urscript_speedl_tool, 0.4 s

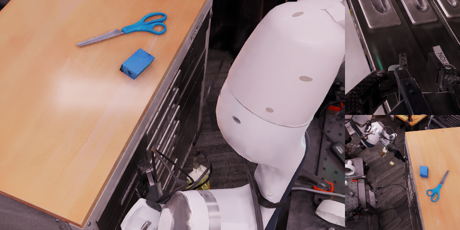R -67 820 409, -33 43 84, 11 90 -42, 27. Camera 713, 0 83 56, 100 0 0

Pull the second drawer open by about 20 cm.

speedl(in_tool([0.096, 0.026, 0.111, 0.00, 0.00, 0.00]), a=5)
rq_move(173)
